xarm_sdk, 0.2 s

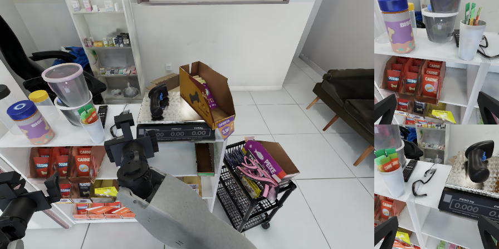R 548 231 182, 90 31 -30, 33 -94 1, 89. L 450 496 101, 95 23 -22, 23 -97 0, 89. Base. Camera 156 60 588, 74 0 -67, 1 -100 0
right.set_servo_cartesian([548.4, 230.6, 182.1, 177.7, -72.7, 21.4])
right.set_gripper_position(841)
left.set_servo_cartesian([449.7, 495.7, 101.3, -178.8, -77.5, 12.3])
left.set_gripper_position(842)
base.move(0.0, 0.0, 0.0)

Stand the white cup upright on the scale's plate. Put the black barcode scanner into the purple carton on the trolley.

right.set_servo_cartesian([548.6, 230.3, 182.2, 177.6, -72.8, 21.4])
right.set_gripper_position(847)
left.set_servo_cartesian([449.7, 495.6, 101.2, -178.7, -77.5, 12.2])
base.move(8.6, -5.1, 0.1)
